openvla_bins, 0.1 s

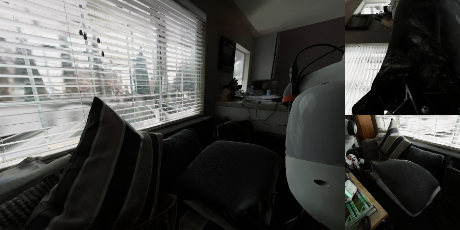R 262 338 390, 26 -24 94, 0 97 25, 35. Camera 371, -3 -98 -21

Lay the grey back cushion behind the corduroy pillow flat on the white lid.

128 128 128 128 128 128 0
